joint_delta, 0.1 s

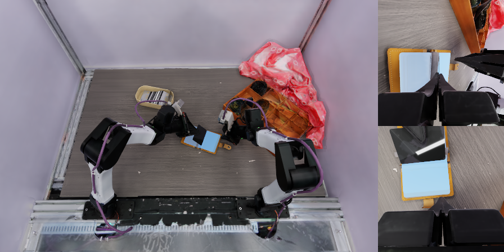R joints 7 89 38 -3 -43 -43, 307 -169 36, 34 72 -60, 90 -43 0, 0. L joints -36 113 55 25 24 -51, 329 -52 49, 38 -79 -49, -17 -58 80, 1. Camera -158 -29 966, 49 1 -87, -1 -100 -2

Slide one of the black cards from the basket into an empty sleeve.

R497504495514480498500 L493506499518494497499
